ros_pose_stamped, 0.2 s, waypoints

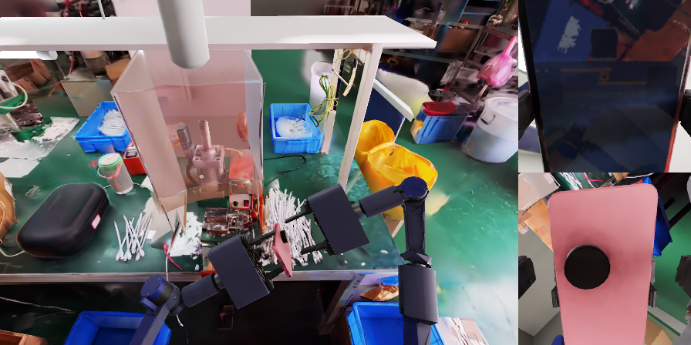R 435 -103 262, -9 87 -49, -56 -45 -70, 81. L 393 -52 265, 26 -89 37, 55 46 70, 79. Base. Camera 86 0 793, 74 -2 -67, -2 -100 0
right_pose: {position: {x: 0.4346, y: -0.1031, z: 0.2623}, orientation: {x: -0.831, y: 0.230, z: 0.184, w: 0.472}}
right_gripper: {position: 0.0812}
left_pose: {position: {x: 0.3935, y: -0.0520, z: 0.2646}, orientation: {x: 0.490, y: 0.271, z: -0.178, w: 0.809}}
left_gripper: {position: 0.0785}
base: {forward: 0.0000, left: 0.0000, turn_left: 0.000}

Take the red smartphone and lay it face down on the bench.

right_pose: {position: {x: 0.4336, y: -0.1006, z: 0.2609}, orientation: {x: -0.831, y: 0.227, z: 0.181, w: 0.474}}
right_gripper: {position: 0.0820}
left_pose: {position: {x: 0.3936, y: -0.0517, z: 0.2646}, orientation: {x: 0.490, y: 0.271, z: -0.178, w: 0.809}}
left_gripper: {position: 0.0374}
base: {forward: 0.0000, left: 0.0000, turn_left: 0.001}
